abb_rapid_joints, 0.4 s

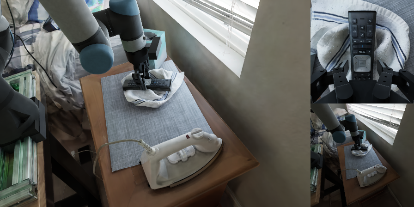R joints -188 -60 138 -171 -91 25, 420 69 53, 5 -3 -100, -55 -83 0, 55. Camera 289 -492 554, 18 65 -74, 91 -39 -12
MoveAbsJ [-188.4,-59.8,138.1,-171.2,-91.3,25.1], vmax, fine, tool0;
g_MoveTo 55.2;

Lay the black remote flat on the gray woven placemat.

MoveAbsJ [-188.4,-58.7,137.9,-172.3,-91.2,25.1], vmax, fine, tool0;
g_MoveTo 51.4;
